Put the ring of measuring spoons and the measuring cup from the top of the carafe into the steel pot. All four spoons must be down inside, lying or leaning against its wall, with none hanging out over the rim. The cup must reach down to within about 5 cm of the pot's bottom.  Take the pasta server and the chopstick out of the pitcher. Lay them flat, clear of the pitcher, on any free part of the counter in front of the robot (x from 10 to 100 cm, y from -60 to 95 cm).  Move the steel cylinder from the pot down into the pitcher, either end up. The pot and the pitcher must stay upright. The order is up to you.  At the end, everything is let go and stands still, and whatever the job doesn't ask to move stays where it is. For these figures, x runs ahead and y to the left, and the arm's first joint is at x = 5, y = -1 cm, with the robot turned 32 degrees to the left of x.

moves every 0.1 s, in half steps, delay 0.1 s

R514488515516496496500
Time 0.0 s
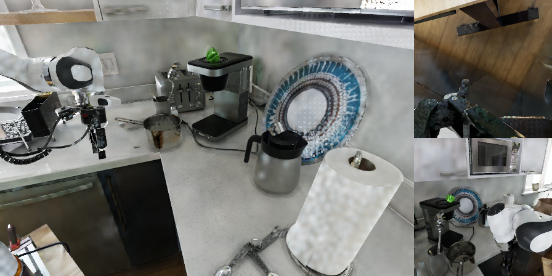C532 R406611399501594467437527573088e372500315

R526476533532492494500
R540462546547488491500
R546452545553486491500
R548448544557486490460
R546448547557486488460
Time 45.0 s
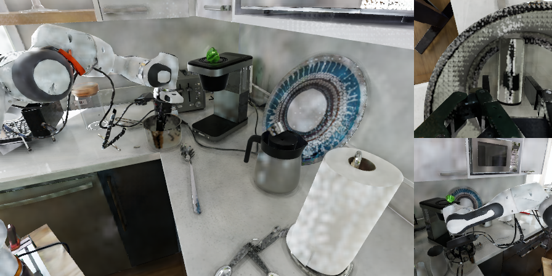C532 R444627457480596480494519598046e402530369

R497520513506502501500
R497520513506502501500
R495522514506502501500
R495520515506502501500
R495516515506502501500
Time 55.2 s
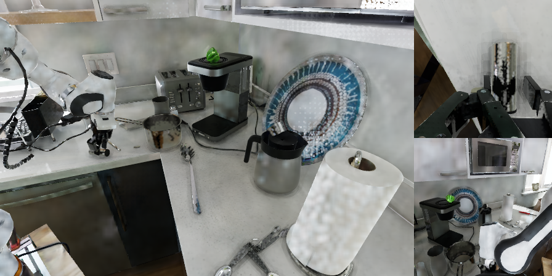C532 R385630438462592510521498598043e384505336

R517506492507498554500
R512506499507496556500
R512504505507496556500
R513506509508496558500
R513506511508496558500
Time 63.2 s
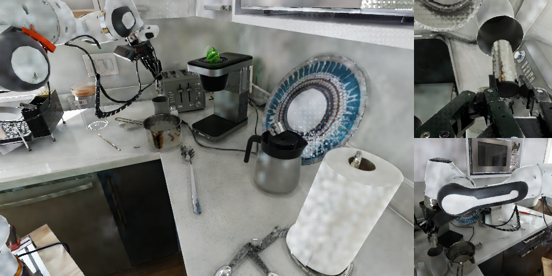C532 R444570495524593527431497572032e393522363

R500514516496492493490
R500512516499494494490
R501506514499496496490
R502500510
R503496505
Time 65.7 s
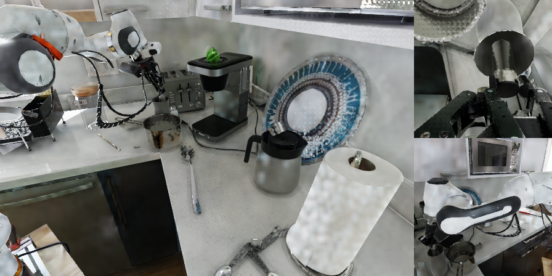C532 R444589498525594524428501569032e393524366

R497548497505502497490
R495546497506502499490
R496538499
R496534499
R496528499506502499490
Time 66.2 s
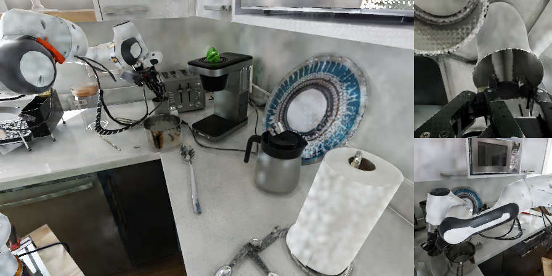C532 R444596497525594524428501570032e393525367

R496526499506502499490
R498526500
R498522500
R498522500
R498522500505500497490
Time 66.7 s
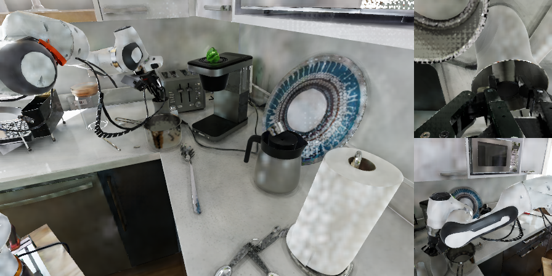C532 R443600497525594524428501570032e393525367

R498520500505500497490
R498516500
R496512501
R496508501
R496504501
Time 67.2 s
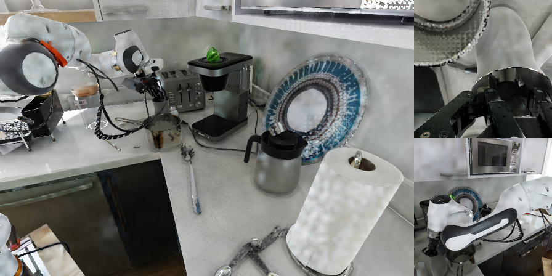C532 R444602497526594524428502569032e393526367

R496504501506502499514
R496504499506502499505
R497504497504502499505
R497502495
R498500492
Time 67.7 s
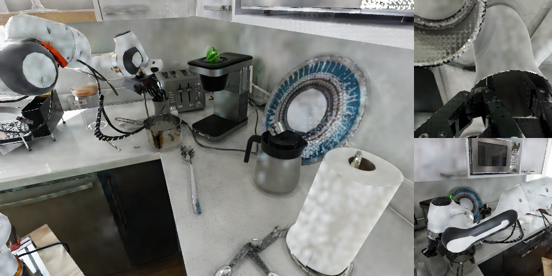C532 R444603498527593527429500570036e393525367

R498496490
R498496492
R499496494
hold
hold
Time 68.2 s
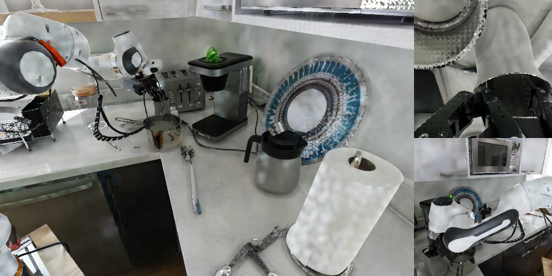C532 R443603497526593527429500570036e393524366

hold
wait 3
R495466495
R491432490
R498412467
R509404442496504501500
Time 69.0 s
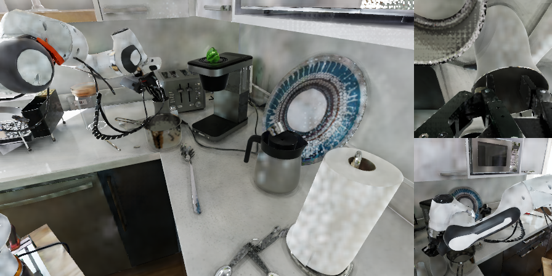C532 R443597497527592528429499570036e393522364

R524430420495506503500
R535462405493508504500
R540488400491508504500
R539506398491506506500
R539512398491506506500
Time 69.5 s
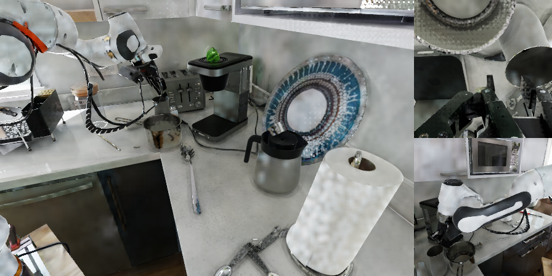C532 R450587483527593525433500575036e393515354

R538512400493506506500
R538512402495506505500
R539512406497506505500
R538512411497504505500
R541514412499504504500
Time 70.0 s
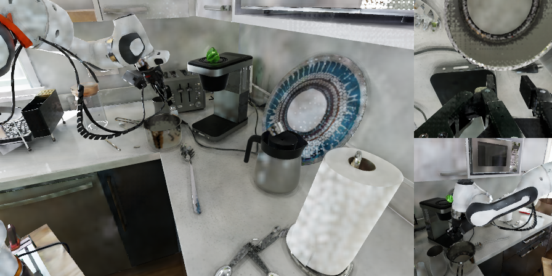C532 R458590466527595519438502578036e393510346

R543514412499506504500
R541512414499506506500
R541510414501506506500
R543510416501506506500
R542510418501506506500
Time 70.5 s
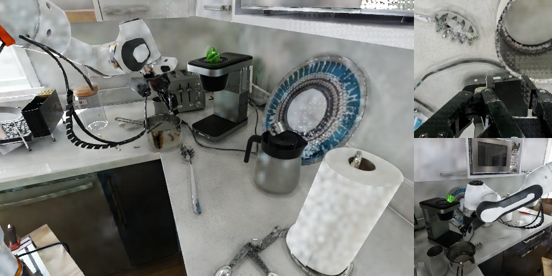C532 R467594450527595514443504582036e393506338

R542510418501506506500
R542510420501506506500
R541510420501506506500
R542508420504506507500
R543508422504506507500
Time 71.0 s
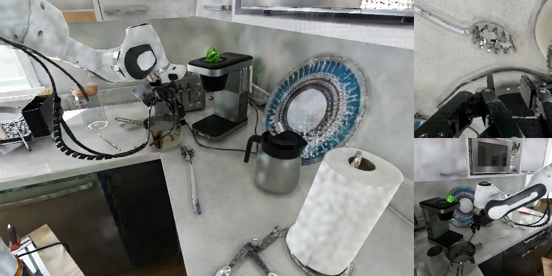C532 R475597433526596510448505585036e393504331

R543508422504506507500
R545508421503506505500
R545508423503506505500
R546506425503506505500
R546506425503506505500
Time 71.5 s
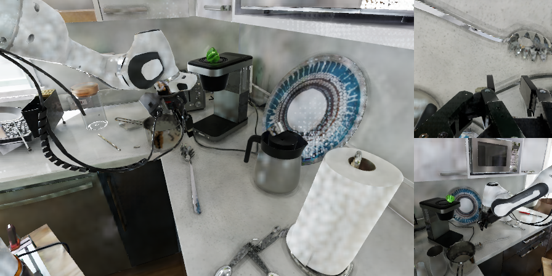C532 R484600417524597507452505588036e393503326

R547506423503506505500
R546506425503506505500
R548506425503508505500
R548506425503508505500
R548506427503508505500
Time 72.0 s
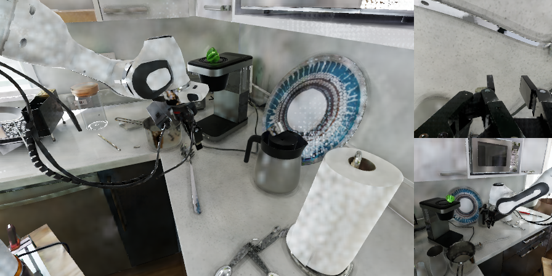C532 R492603401522597504458506590036e393502323

R550506426503506505500
R550506426503506505500
R550506426503506503500
R552506426503508503500
R552506426505508503500
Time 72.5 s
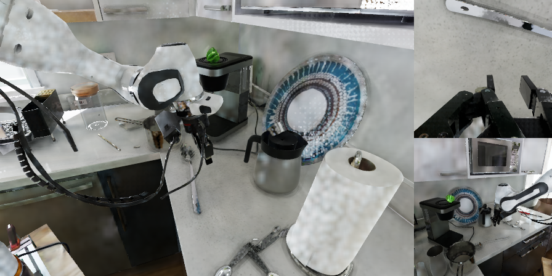C532 R500605385520598500463507592036e394502321

R555508427505508503500
R556508427503508503500
R558510426503508503500
R561512430503506503500
R563514429501506504500
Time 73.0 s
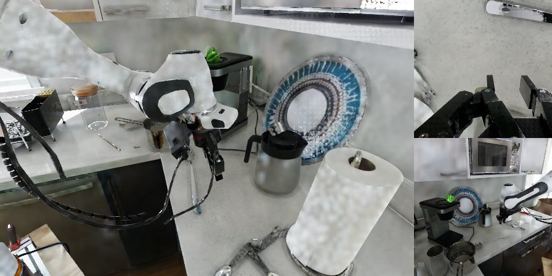C532 R508607369518598499468507595036e396502319

R567516428500508502500
R570514430500508502500
R574512431500508502500
R578510430500508502500
R580508429500508502500
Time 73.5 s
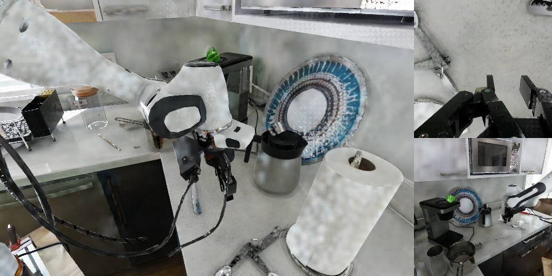C532 R514611354516599496474508596036e399503319

R579508434499508502500
R572506441498506500500
R567506453
R559504463500504502500
R553500471
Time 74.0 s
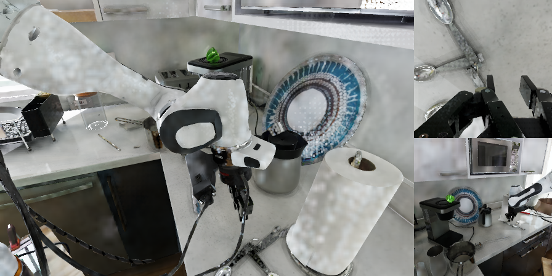C532 R522613341515599494478509597036e404505320

R550498476
R544496485
R540496488500500500500
R538494489
R538496489500502500500
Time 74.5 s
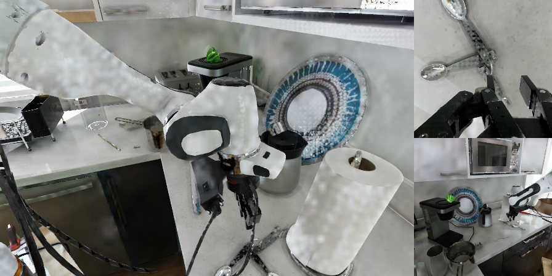C532 R525614337514599494479509597036e406506321

R539496484
R539496484
R536494489
R534494496
R533492500
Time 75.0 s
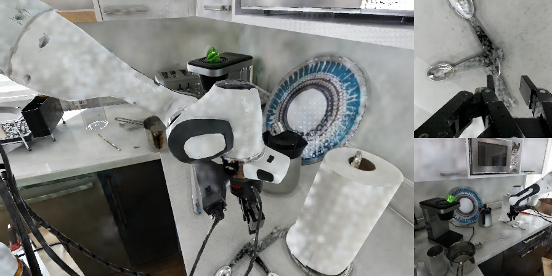C532 R526615335514599493480509598036e407506321

R531492501
R531492501
R529492501
R527494500
R519494502
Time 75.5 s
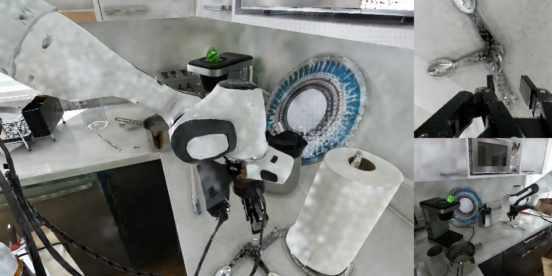C532 R529614335515599494480509598036e409507322

R509496502
R501496504
R497498503
R494498501
R494498501
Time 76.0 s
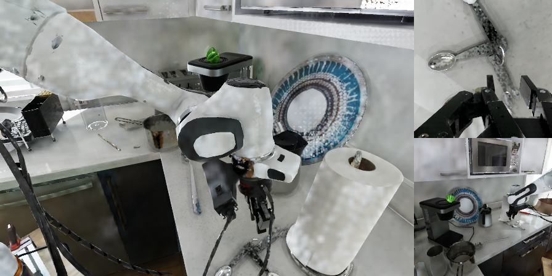C532 R530614335514599494480509598036e410508323

R494498501
R494498501
R496498501
R496498499
R496498499
R496498499
R496498501
R496500501
R496500501
R496500501
R496500501
R496500501
R496500501
R496500501
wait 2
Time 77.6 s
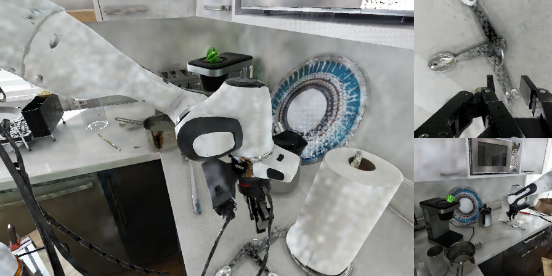C532 R530614335514599494480509598036e410507323

hold
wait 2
R494522493500506500500
R488540486500510500500
R485552481500512500500
R494544483500508498500
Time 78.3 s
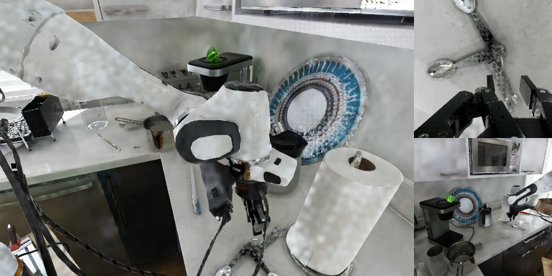C532 R527617334512599494483508598036e410507323

R505542486499506496500
R516538488499504496500
R522536489
R524530490
R526530490
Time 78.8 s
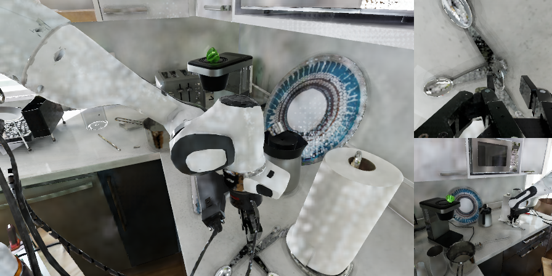C532 R525623333511599494485508598036e410508323

R526530490
R526530490
R524528490
R524528490
R524526490
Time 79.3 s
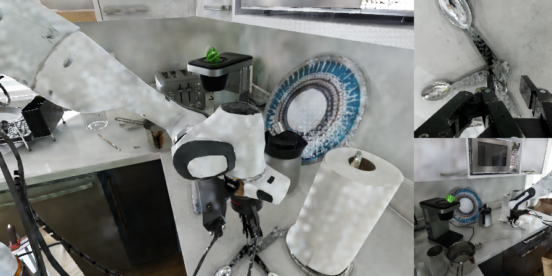C532 R526626333511599493486508599036e412509325

R523522492
R523518492
R523516492
R521514493
R521512493499498494464
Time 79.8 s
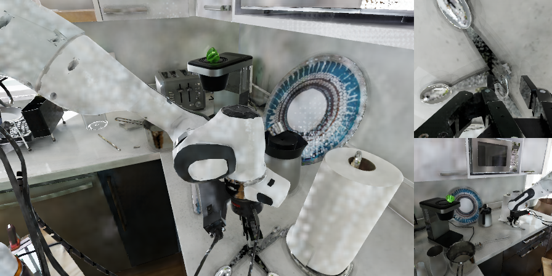C532 R526627333512599493486508599036e413509325

R519512493499498496464
R514510497500498498466
R508504500500498500476
R506498501500500500485
R505494503500500500494
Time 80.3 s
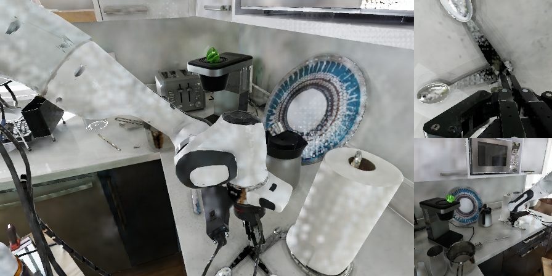C532 R528629332513599493485509599004e414510326

R502498501
hold
hold
hold
hold
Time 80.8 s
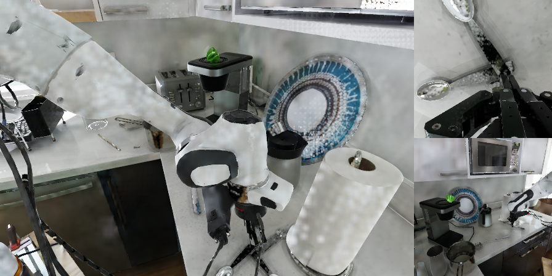C532 R529629332514599493485509599004e415510326

hold
hold
hold
hold
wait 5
R498466500
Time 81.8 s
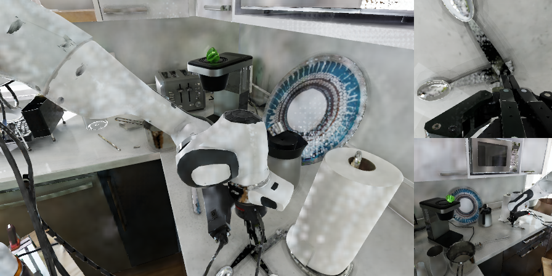C532 R529629332513599493485509599004e414510326

R500434500501500498497
R498396500
R495370497501500494497
R490356492498500492497
R486354491498502492497
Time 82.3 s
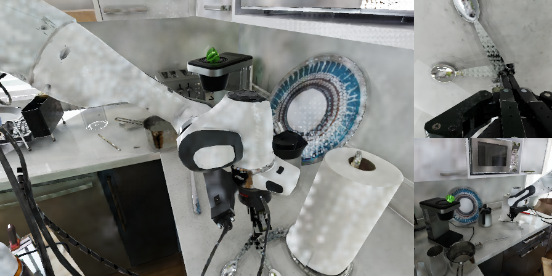C532 R531614333515599494484508598004e410508322

R484358492499502494497
R483362496499502494497
R475380514499498494497
R463398536499494494497
R450432557497490497497
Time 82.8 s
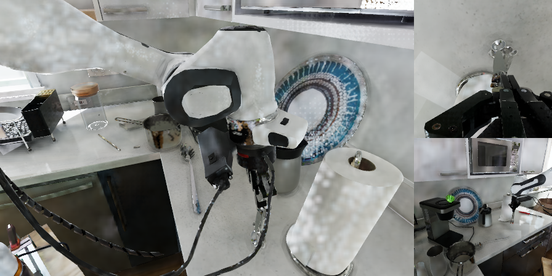C532 R529589334518598496483507598004e401503316

R441458572498486499497
R438476575498486499497
R435486573498484499497
R430488570498484499497
R430488566500484498497
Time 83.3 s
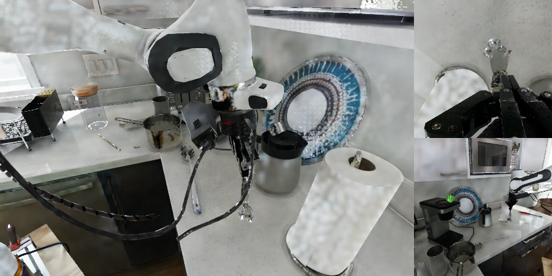C532 R520583349517598498473506596004e395502314

R428486567500484498497
R426486567499484496497
R428486567499484496497
R428486567499484496497
R428488567500484498497
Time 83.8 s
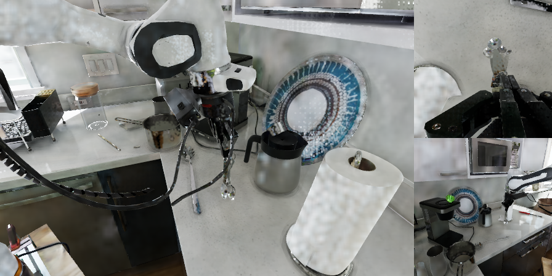C532 R510579364517599502462505592004e391501313

R431488564500484498497
R431488564500484498497
R431488566501484498497
R431488566501486498497
R432488568501486498497
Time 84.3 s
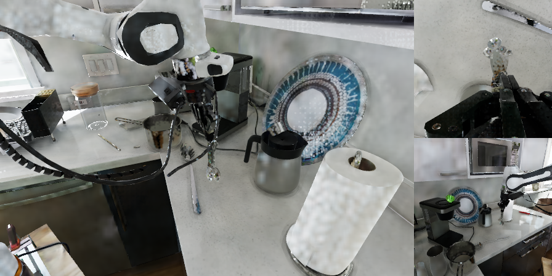C532 R500576379517599504451505587004e387500312

R430488568501486498497
R432488568501484498497
R432488570504484499497
R432488570504484499497
R434486569504486499497
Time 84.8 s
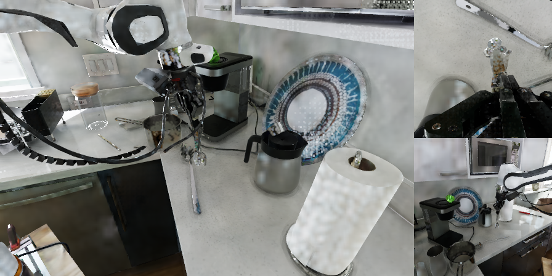C532 R489574393517598507441505581004e385500312

R435484571502486500497
R435482573502484501497
R440482574504486501497
R442480576504486501497
R444482577502484500497
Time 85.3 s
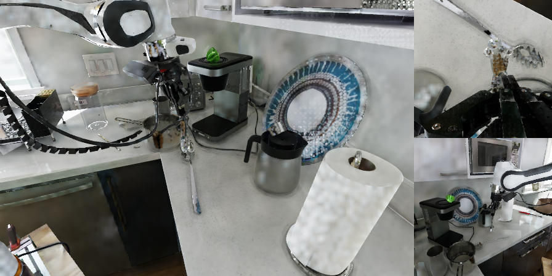C532 R477571407516598510432503574004e384500314

R446484577502484500497
R447486581502484500497
R450488584502484501497
R452488583500484502497
R452488583500482502497
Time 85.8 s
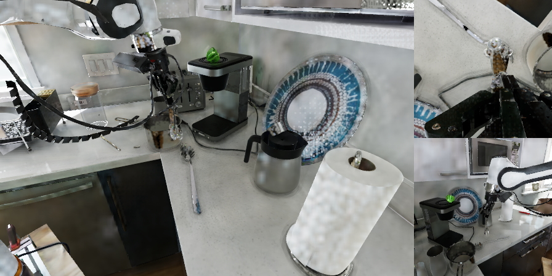C532 R466567421514598513425502566004e384500317

R453486585500482500497
R453486585500482500497
R453486585502482500497
R451486588502480501497
R453488585502480501497
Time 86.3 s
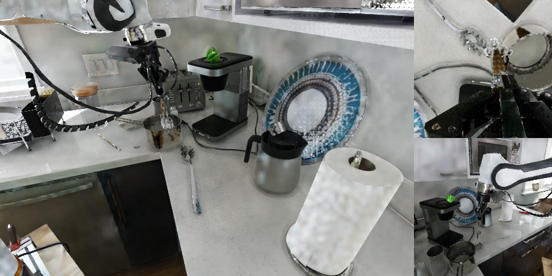C532 R456564436512598516418501557004e386501323

R454498583500482502497
R458506580500484500497
R462512573500484500497
R468514563500486500497
R482510543500490500497
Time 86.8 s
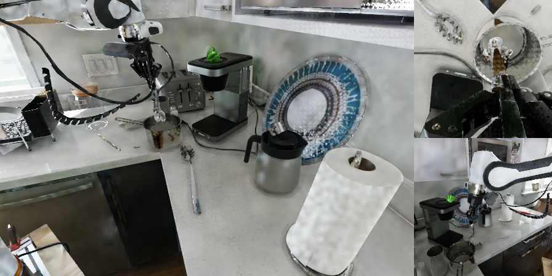C532 R447565449510598517412500548004e388503329

R486508536502492500497
R489508531502494500497
R487510532
R487510530502494500497
R487510530
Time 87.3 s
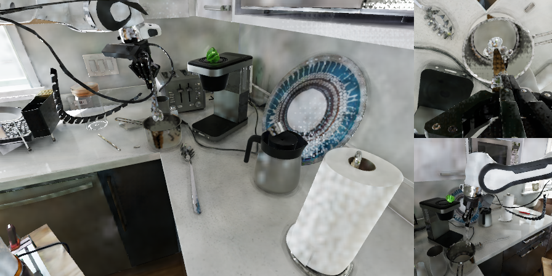C532 R445567453509598517411500545004e389504332

R489510529
R491510529503496497497
R491510529503496497497
R494508526
R499504523
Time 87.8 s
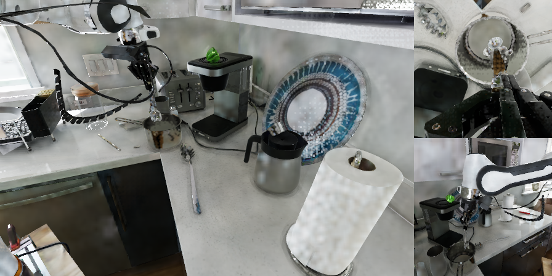C532 R442568455508598517410500543004e389504334

R503502520
R502500518
R502500516
R502502516
R503502514
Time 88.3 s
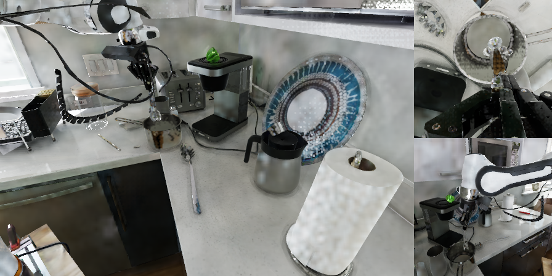C532 R442568457508598518409500543004e389504334

R504502509
R505502503
R506500499
R505500497
R503500497
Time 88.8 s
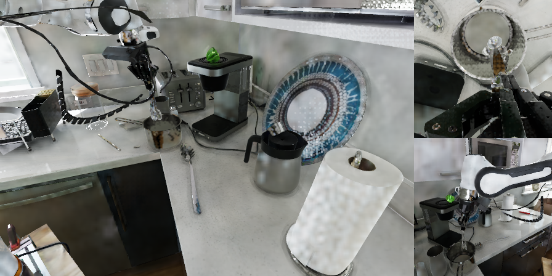C532 R443569458509598519409500542004e389505335

hold
hold
hold
R500528490
R498558484
R499580478
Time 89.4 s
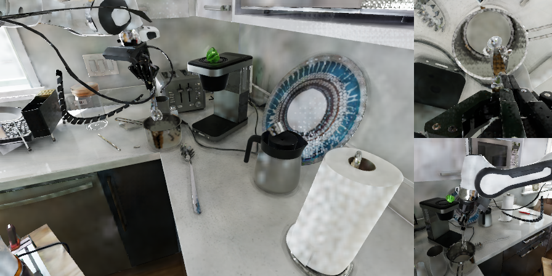C532 R443570458509598519409500542004e389505335

R497596470
R495598464
R493594463
R495592460
R495590460
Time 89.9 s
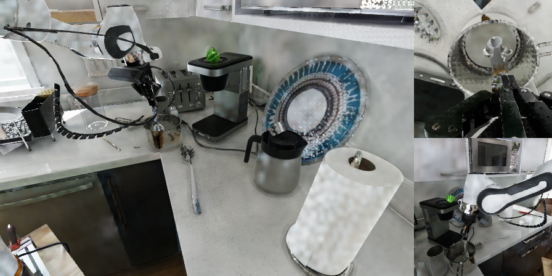C532 R443588456509598518409500543004e390505335

R505574485
R516558508
R527538537
R536528555
R541528568
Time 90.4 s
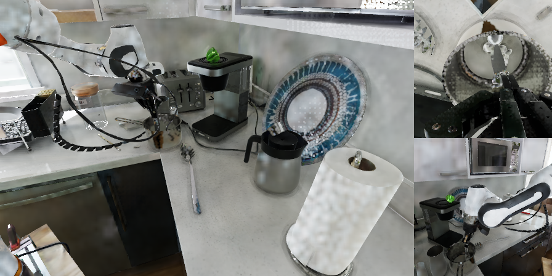C532 R444598458510598519409501542004e392507339

R542536572
R542550570
R539558567
R534566556499500502497
R530566546
